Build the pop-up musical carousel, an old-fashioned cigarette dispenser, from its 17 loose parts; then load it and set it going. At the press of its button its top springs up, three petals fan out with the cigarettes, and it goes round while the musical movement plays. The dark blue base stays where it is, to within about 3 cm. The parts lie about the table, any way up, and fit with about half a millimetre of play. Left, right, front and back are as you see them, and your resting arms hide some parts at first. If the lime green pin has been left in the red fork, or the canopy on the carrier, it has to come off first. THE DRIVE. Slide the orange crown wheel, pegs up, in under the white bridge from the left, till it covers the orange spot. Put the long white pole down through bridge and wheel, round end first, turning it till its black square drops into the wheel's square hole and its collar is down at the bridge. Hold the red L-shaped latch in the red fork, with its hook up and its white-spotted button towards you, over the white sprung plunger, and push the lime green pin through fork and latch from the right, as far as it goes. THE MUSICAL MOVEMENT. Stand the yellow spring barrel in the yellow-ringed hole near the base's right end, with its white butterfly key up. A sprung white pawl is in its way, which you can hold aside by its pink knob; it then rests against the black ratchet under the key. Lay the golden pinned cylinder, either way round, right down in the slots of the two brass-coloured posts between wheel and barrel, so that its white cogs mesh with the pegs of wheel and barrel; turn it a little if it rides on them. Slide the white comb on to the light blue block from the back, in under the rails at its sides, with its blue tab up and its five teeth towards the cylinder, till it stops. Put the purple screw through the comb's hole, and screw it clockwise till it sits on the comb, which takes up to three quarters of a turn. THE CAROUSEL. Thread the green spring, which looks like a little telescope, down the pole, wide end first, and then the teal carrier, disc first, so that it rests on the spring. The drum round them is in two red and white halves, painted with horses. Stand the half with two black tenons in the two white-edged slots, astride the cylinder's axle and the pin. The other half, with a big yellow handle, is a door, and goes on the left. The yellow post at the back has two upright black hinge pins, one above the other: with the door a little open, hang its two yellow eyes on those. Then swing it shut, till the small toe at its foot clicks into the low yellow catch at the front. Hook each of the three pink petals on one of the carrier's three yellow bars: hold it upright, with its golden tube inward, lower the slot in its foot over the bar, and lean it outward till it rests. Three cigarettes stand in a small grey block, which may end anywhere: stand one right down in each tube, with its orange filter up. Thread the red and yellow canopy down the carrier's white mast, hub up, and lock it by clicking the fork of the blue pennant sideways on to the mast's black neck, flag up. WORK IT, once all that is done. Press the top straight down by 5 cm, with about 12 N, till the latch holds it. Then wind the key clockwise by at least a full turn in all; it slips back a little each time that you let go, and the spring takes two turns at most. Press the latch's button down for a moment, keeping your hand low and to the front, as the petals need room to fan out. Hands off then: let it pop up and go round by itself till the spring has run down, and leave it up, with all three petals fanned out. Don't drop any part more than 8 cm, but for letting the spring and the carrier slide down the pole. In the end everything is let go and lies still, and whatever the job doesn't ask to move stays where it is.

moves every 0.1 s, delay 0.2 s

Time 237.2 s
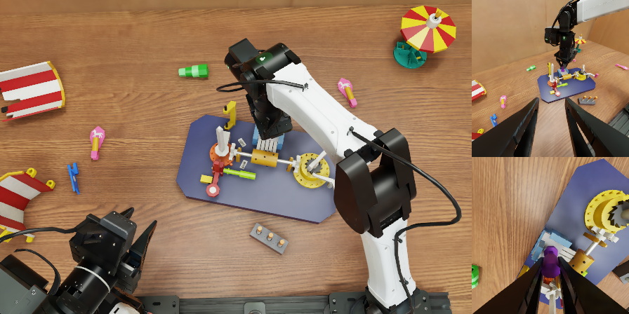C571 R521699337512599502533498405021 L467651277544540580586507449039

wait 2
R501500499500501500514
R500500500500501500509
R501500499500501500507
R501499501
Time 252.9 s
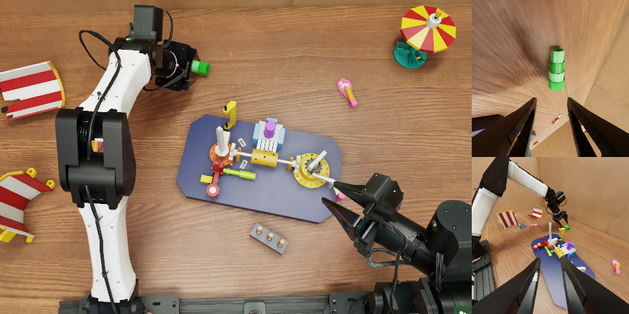C571 R540658289429530563565497576030 L479705378544582537529448581045

L500504512502498504500
L499502511502498504500
L498500511503498504500
L498499510503498504500
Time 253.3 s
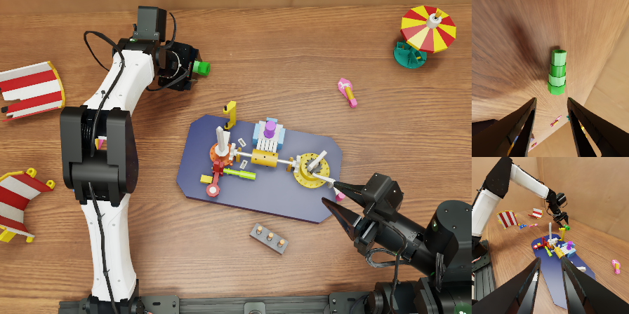C571 R540658289429530563565497576030 L480707378544582536528449581045

L498499509503499504500
L498500508502499505500
L498499508502499505500
L498500507502499504500
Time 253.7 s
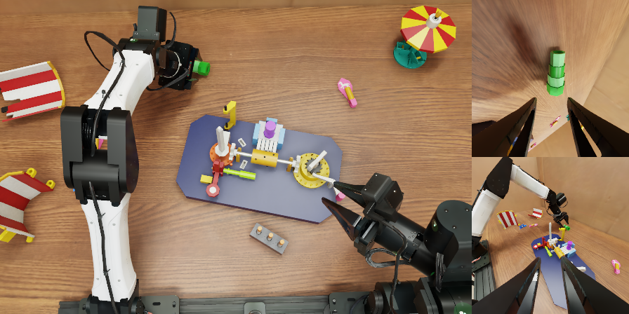C571 R540658289429530563565497576030 L480707379543582537528448581045

L498501504
L498501502
hold
hold
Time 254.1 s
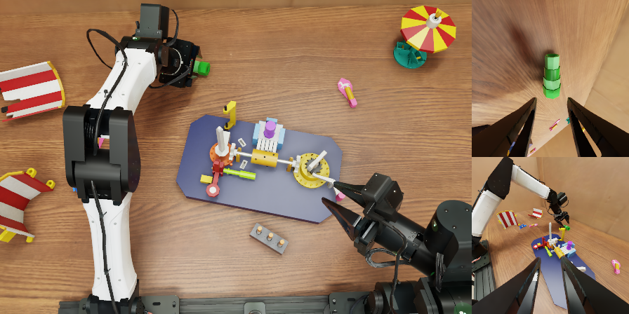C571 R540658289429530563565497576030 L480707381540583539529448580045

hold
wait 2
L503506501499501499500
L506510504498501499500
L506512503
